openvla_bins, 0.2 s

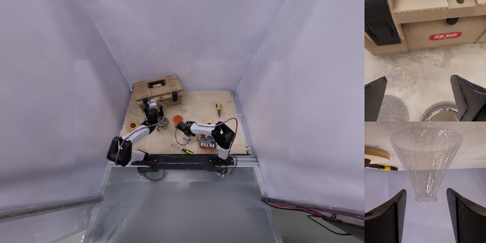R 100 22 1006, 26 -11 96, -92 -34 21, 55. L -230 -89 964, -17 -65 74, 98 -15 10, 87. Camera 961, 1 -48 -88

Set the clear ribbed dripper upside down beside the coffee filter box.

127 128 110 128 128 127 162 128 128 128 128 128 128 255
